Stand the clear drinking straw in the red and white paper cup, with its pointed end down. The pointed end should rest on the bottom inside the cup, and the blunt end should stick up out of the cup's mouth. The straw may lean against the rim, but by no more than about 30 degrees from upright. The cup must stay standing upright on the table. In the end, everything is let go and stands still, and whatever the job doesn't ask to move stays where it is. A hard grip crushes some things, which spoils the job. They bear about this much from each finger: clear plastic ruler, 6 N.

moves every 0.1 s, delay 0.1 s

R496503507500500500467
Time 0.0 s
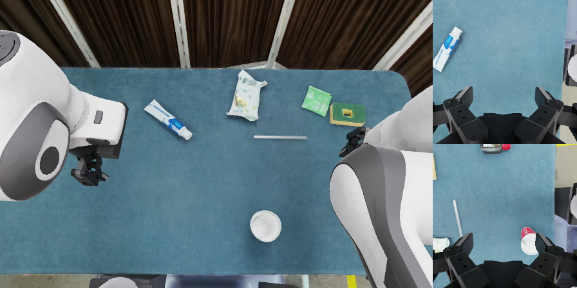C569 R563642282500600501489501401084e553560162 L441644294502600500493500400085e428560176

R493506514500500499467
R485512528500499499468
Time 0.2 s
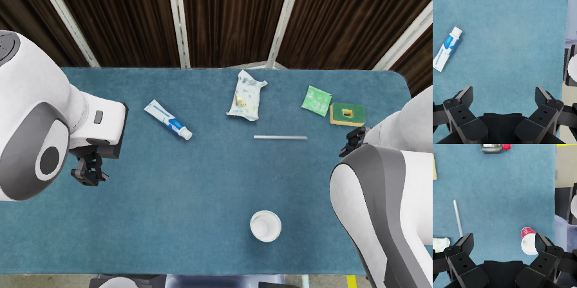C569 R563642283500600502490502401070e553560163 L441644294502600500493500400085e428560176

R478520541499499498482
R470529555497499498500
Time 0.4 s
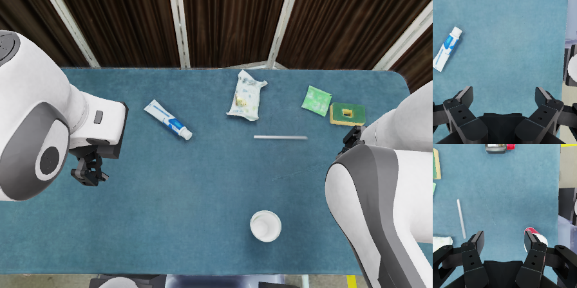C569 R562643286502600504491505401052e553559166 L441644294502600500493500400085e428560176

R465536565496500498500
R464543571495500498500
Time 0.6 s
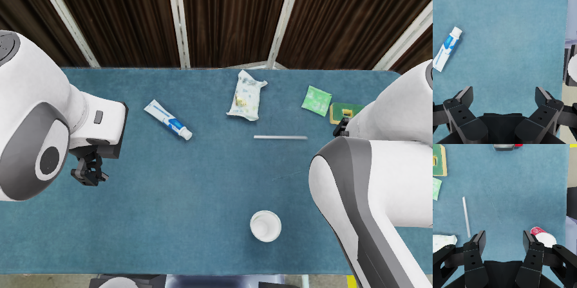C569 R557646294504600505492505400052e553556174 L441644294502600500493500400085e428560176

R464547573495500497500
R467552571495499496500
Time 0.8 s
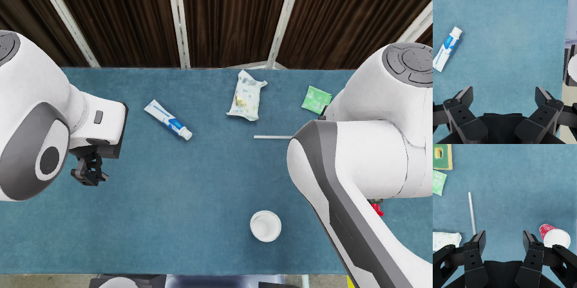C569 R552652303504600504492504400052e553553186 L441644294502600500493500400085e428560176

R471554569496499495500
R474558565496499495500
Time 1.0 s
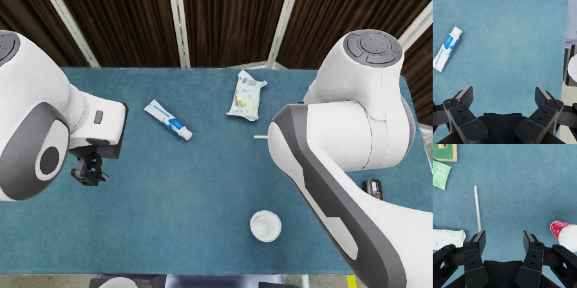C569 R547659312506600503493503400052e553552200 L441644294502600500493500400085e428560176

R477561561497499494500
R481567554497498494500
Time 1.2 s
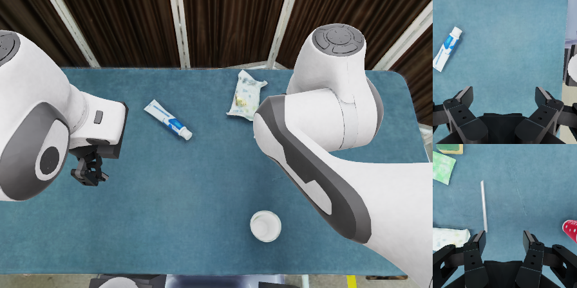C569 R544667321509600502494502400052e553553213 L441644294502600500493500400085e428560176

R484572549498498494500
R489571538498498494500
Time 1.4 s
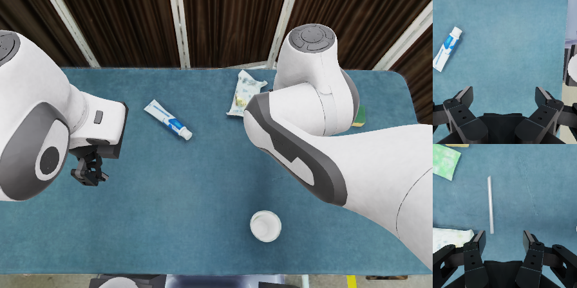C569 R542676327512599501496501400052e553556225 L441644294502600500493500400085e428560176

R493567529498499494500
R498554519499499495500
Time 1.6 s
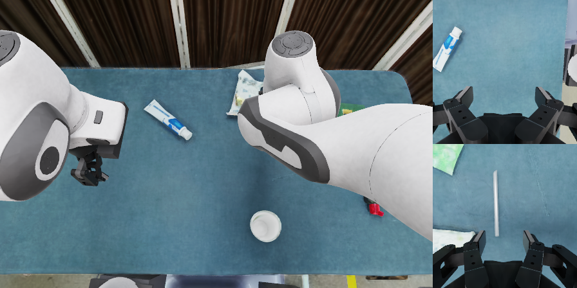C569 R540689332515599500497500400052e553560236 L441644294502600500493500400085e428560176

R501542514499499496500
R503527510
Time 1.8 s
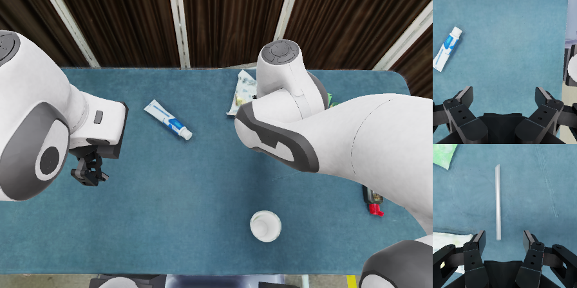C569 R540694333515599499498499400052e553562240 L441644294502600500493500400085e428560176

R503517508
R503509506
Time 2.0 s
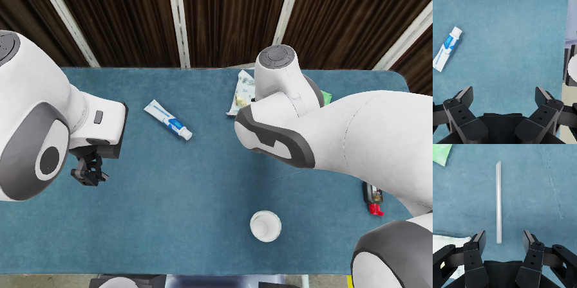C569 R540697334516599498498498400052e553564243 L441644294502600500493500400085e428560176

R502506505
R501505504
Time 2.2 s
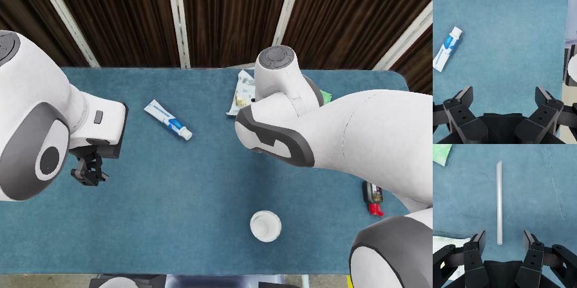C569 R540697334516599498498499400052e553564243 L441644294502600500493500400085e428560176

R501505504
R501505504
R502505504
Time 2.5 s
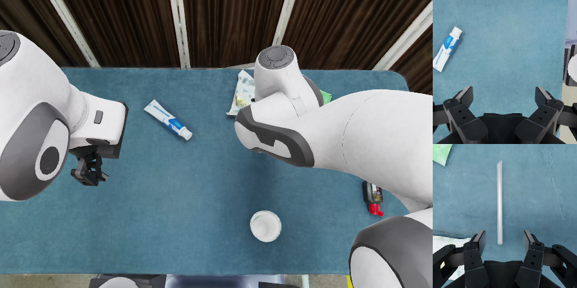C569 R540697334516599499498499400052e553564243 L441644294502600500493500400085e428560176

R501505504
R500505503
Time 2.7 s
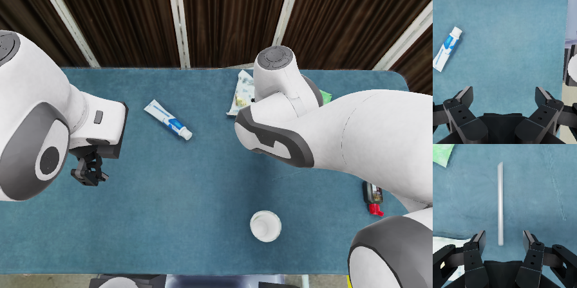C569 R541697334517599499498499400052e553564243 L441644294502600500493500400085e428560176

R500504502
R500502502
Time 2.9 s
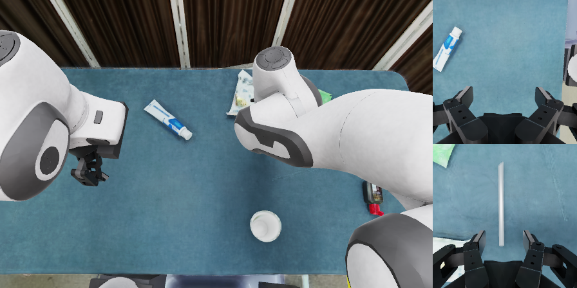C569 R540698335518598499498499400052e553565244 L441644294502600500493500400085e428560176

hold
hold
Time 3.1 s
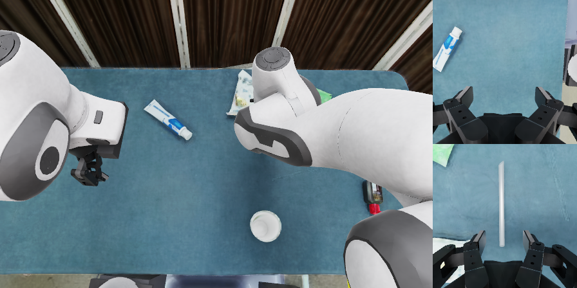C569 R540699335518598499498499400052e553565245 L441644294502600500493500400085e428560176

hold
hold
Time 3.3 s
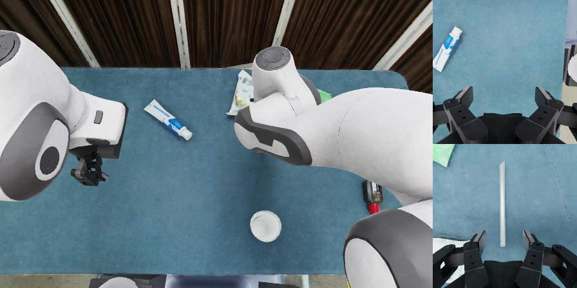C569 R540698335517598499498500400052e553565245 L441644294502600500493500400085e428560176

R500499498
R500499498
R500499498
R500499498
R500499498
R500499498
R500499498
R500499498
R500499498
R500499498
R500499498
R501507499500500500473
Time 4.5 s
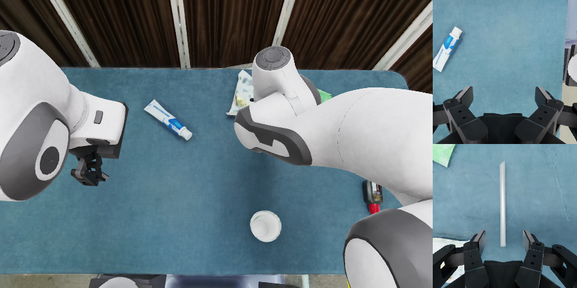C569 R540698335517598499498500400052e553565245 L441644294502600500493500400085e428560176

R501515500500500500473
R501525501500500500474
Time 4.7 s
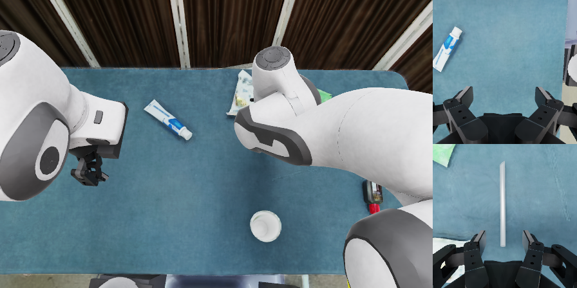C569 R541699335518598499498499400037e553565245 L441644294502600500493500400085e428560176

R501535503501500501488
R501539505
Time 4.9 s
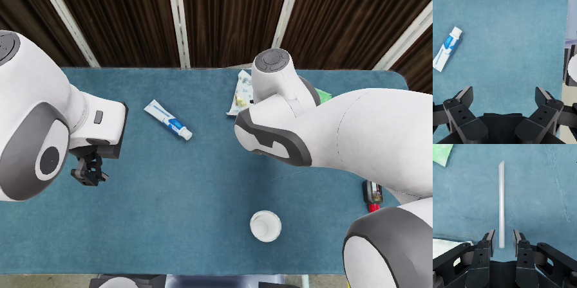C569 R541701335518598499498500400025e553566246 L441644294502600500493500400085e428560176

R501538505
R500533505
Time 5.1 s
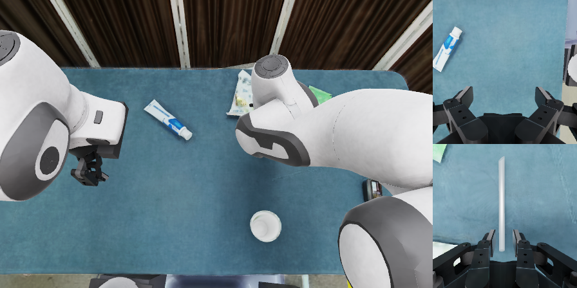C569 R541707335517598499499500400025e553568249 L441644294502600500493500400085e428560176

R500523506
R499517507
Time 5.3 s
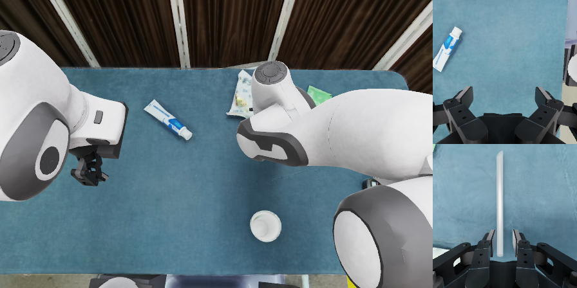C569 R541711334517599499499499400025e553570251 L441644294502600500493500400085e428560176

R500514508
R500513509
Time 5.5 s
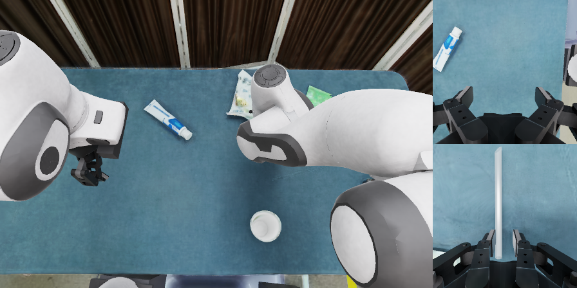C569 R541712334517599499499499400025e553571252 L441644294502600500493500400085e428560176

R500515509
R500516509
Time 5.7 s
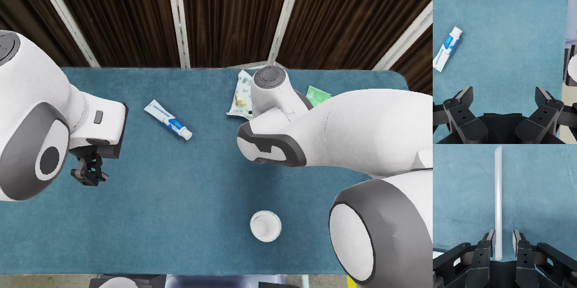C569 R541713334517599499499499400025e553571252 L441644294502600500493500400085e428560176

R500517509
R500515509
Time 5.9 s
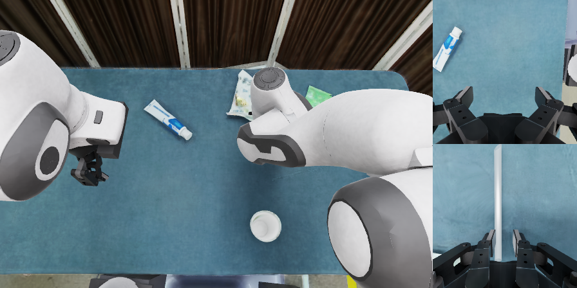C569 R541715334517599499499499400025e552572253 L441644294502600500493500400085e428560176

R500512510
R500509510
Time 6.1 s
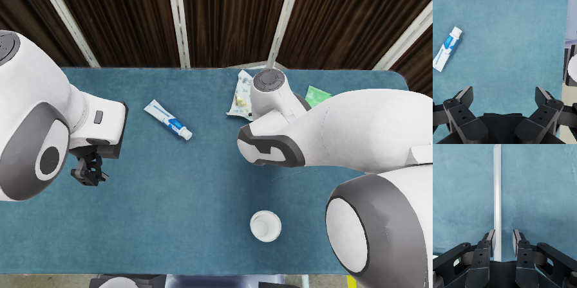C569 R541715334517599499499500400025e552572254 L441644294502600500493500400085e428560176

R500509509500500500486
R500508508500500500486
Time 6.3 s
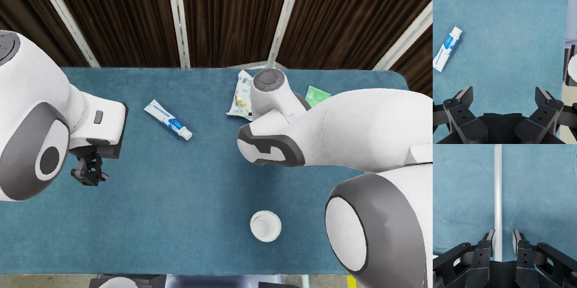C569 R541715334517599499499500400024e552572254 L441644294502600500493500400085e428560176

R500508508500500500487
R500509505
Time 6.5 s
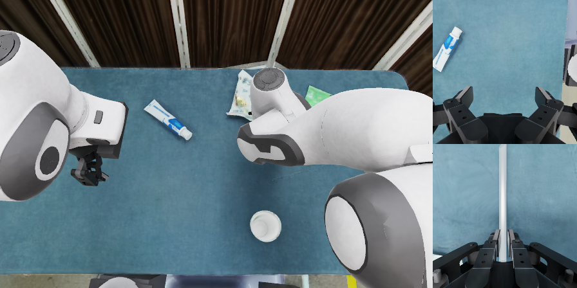C569 R541715335517599500499500400011e552573254 L441644294502600500493500400085e428560176

R500508503
R500506502
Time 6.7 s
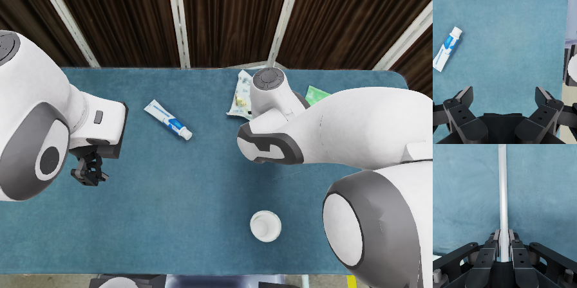C569 R541716336517599500499500400011e552573255 L441644294502600500493500400085e428560176

R500505501
R500504501
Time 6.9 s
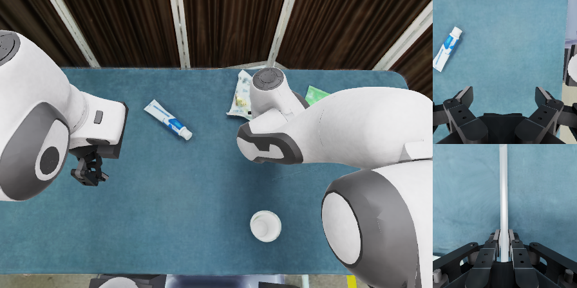C569 R541717336517599499499500400011e552574256 L441644294502600500493500400085e428560176

R500504501
R500503501
R500503501
R500502501
R500502501
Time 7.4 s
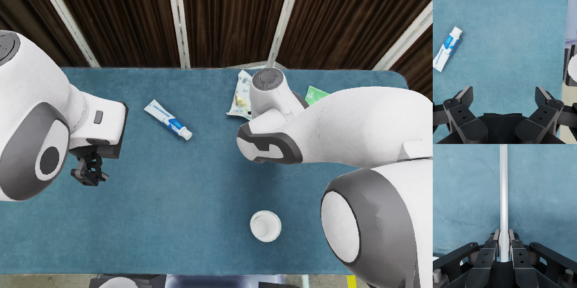C569 R541717336517599499499500400011e552574256 L441644294502600500493500400085e428560176

hold
R500492500
R500482500
R499463496499498503500
R498444491497496507500
R497437484495495510500
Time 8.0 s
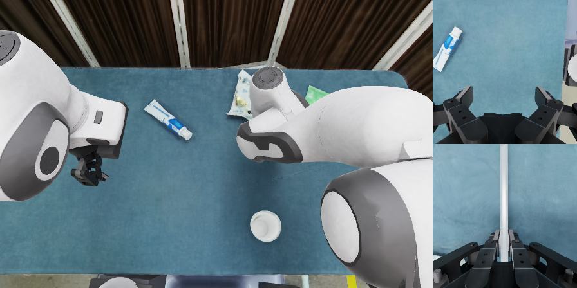C569 R540714337516599499499499400011e553573254 L441644294502600500493500400085e428560176

R499437480495494512500
R502452479496495509500
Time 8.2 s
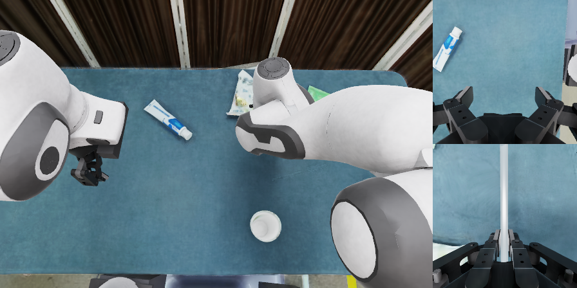C569 R539706337511599498502497400011e554569250 L441644294502600500493500400085e428560176

R502470479497496506500
R501484479498498504500
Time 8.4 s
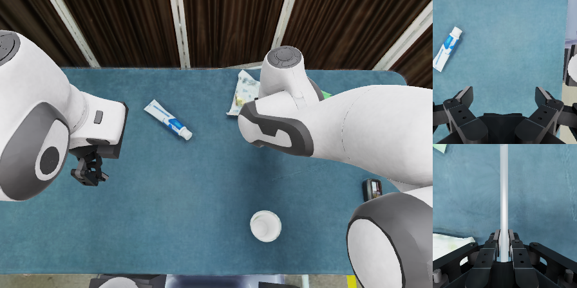C569 R541700336509600497503497400011e555566247 L441644294502600500493500400085e428560176

R498492481498498503500
R497493483498498503500
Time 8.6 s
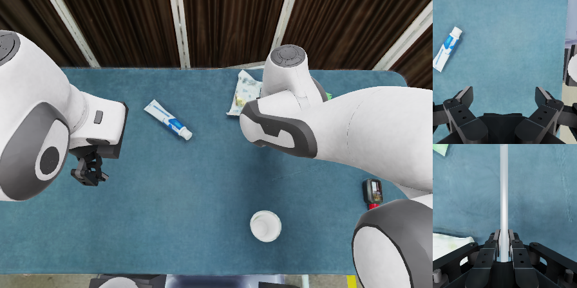C569 R541701335509600497504497400011e555566246 L441644294502600500493500400085e428560176

R498491486498499503500
R500489489499499503500
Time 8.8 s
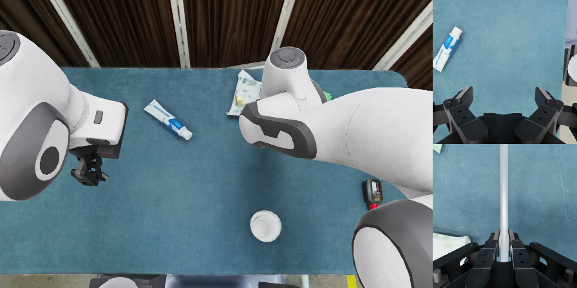C569 R540701334507600496504496400011e556566246 L441644294502600500493500400085e428560176

R502489492
R503491494
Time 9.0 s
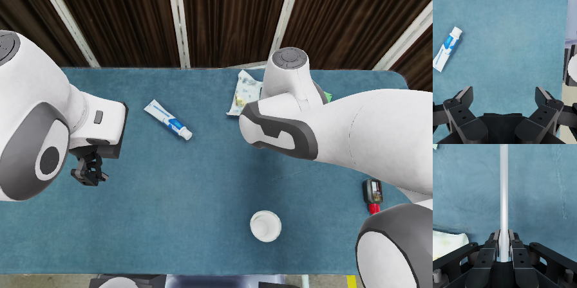C569 R540700333505600496505496400011e556565244 L441644294502600500493500400085e428560176

R501496496
hold
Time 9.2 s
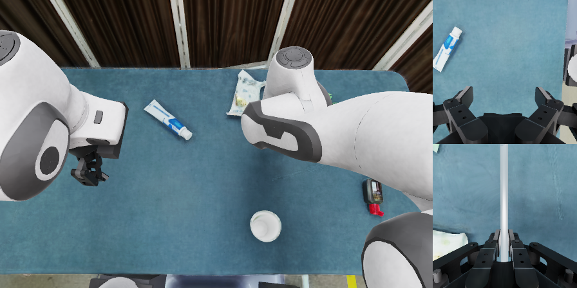C569 R541698332506600496505496400011e556564243 L441644294502600500493500400085e428560176

R498503501
R498504502
